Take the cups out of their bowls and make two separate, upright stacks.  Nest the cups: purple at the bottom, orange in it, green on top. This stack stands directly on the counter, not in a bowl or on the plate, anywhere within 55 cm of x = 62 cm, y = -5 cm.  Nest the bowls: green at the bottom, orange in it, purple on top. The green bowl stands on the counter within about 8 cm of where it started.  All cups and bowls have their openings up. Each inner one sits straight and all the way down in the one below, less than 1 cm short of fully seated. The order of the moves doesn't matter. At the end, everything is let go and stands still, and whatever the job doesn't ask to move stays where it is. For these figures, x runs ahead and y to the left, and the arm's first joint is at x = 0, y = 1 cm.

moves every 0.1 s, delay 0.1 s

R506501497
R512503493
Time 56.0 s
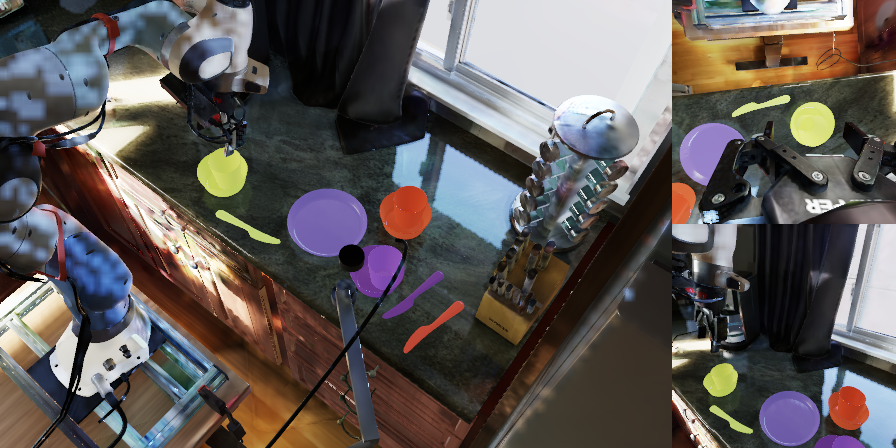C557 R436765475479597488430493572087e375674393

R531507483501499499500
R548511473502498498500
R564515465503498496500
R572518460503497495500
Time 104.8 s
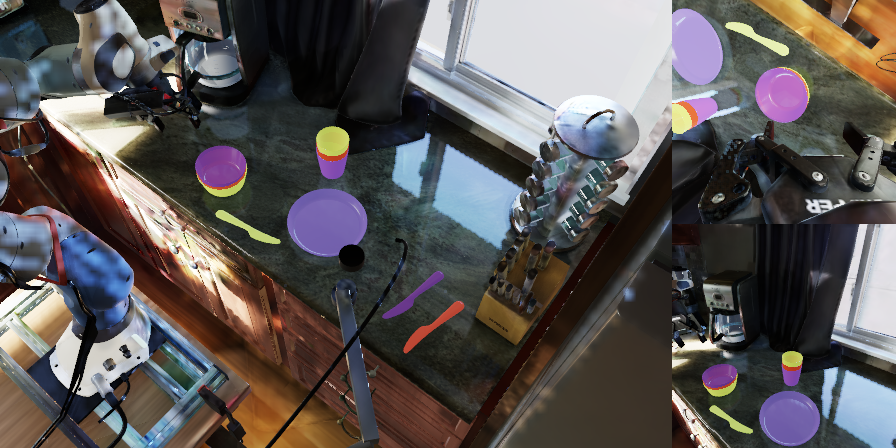C557 R414777496529596497405529511087e361677388

R493499497500498505500
R494498498500498503500
R496498499
R497498499
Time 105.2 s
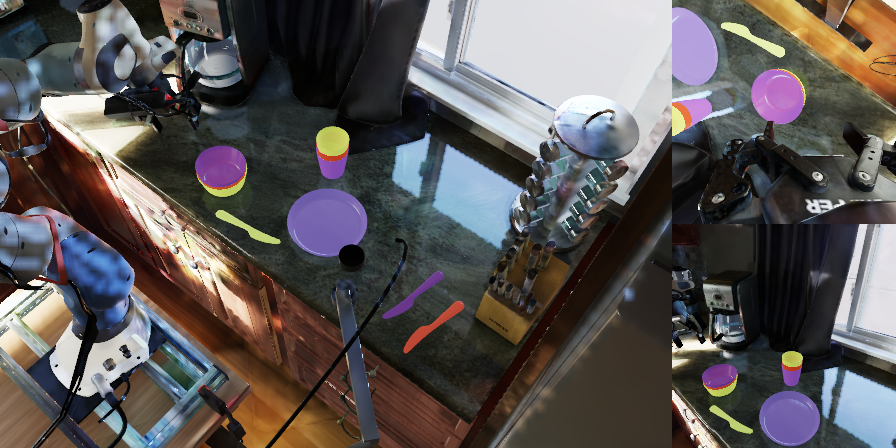C557 R413777495526597497404526510087e362677387

R499498499
hold
hold
hold
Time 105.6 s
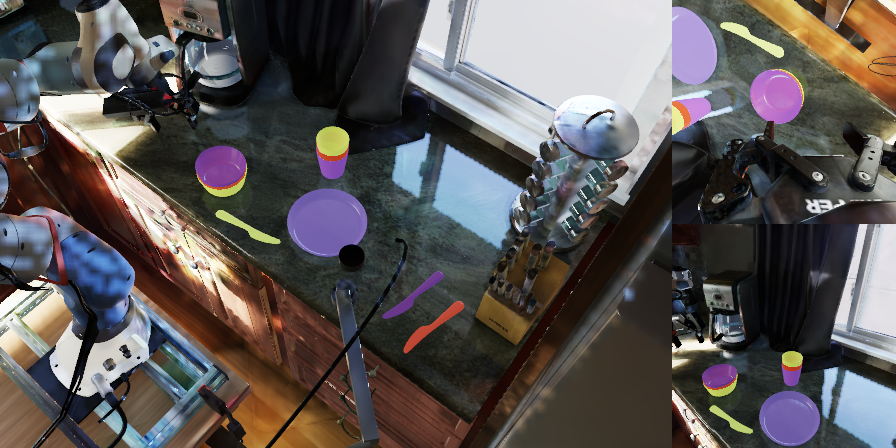C557 R413777495525597497404526509087e361677387

hold
hold
hold
hold
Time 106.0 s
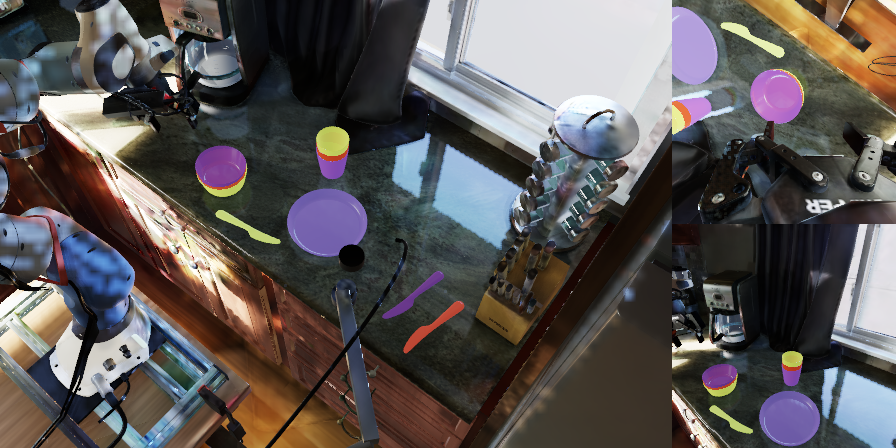C557 R413777495525597498404526509087e361677387

hold
hold
hold
hold
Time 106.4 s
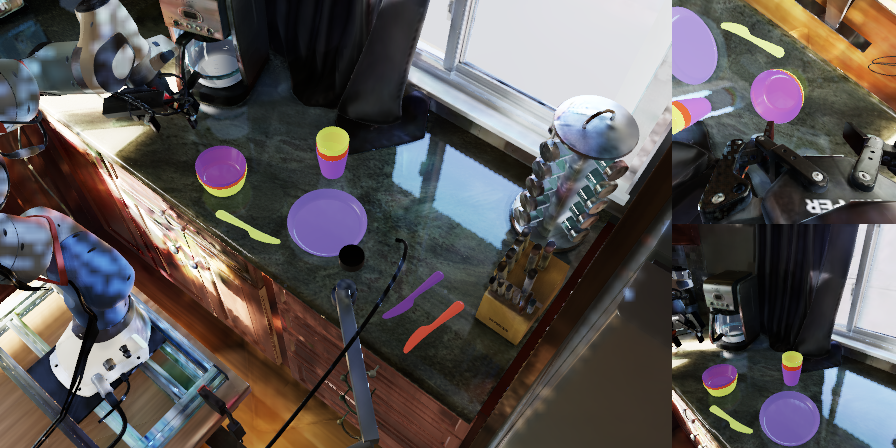C557 R413777495525597498404526509087e361677387

hold
hold
hold
hold
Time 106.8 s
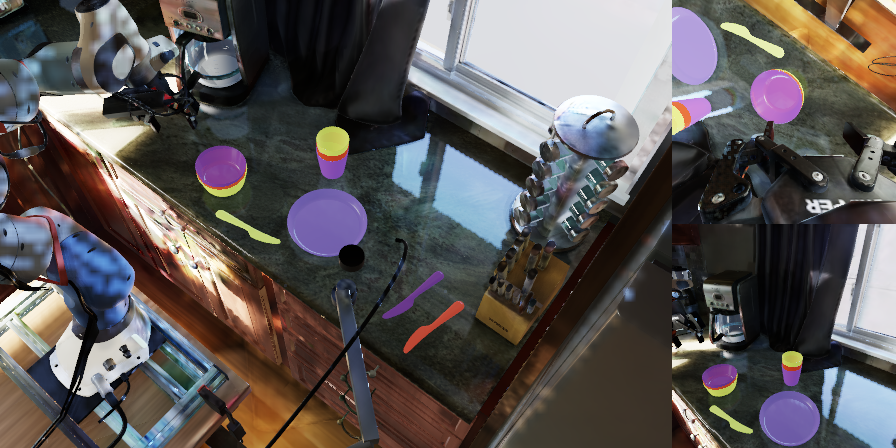C557 R413777495525597497404526509087e361677387

done
